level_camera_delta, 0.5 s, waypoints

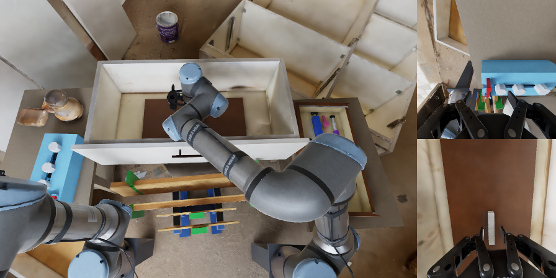R -44 880 457, 0 100 0, -3 0 100, 44. L -666 781 91, 50 87 -1, 2 0 100, 87. Camera 1476, 2 93 37, 100 -2 0

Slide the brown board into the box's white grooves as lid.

R500521500500500500460 L500500500500500500501
